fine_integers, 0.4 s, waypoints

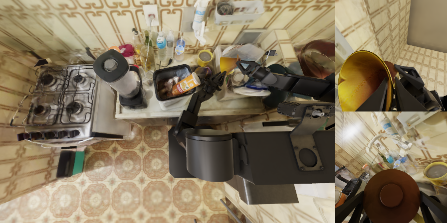R 435 -91 309, 67 73 -11, 53 -58 -62, 80. L 397 -16 276, 45 -40 80, -89 -10 44, 11. Camera 43 313 822, 24 -1 -97, -2 -100 0
43506,-9124,30882,-18351,-1487,-12038,8037,39740,-1553,27596,7103,370,15158,1116

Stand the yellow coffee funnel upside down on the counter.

43676,-9255,31002,-18270,-1500,-12098,6180,39618,-1558,27485,7172,435,15124,3158
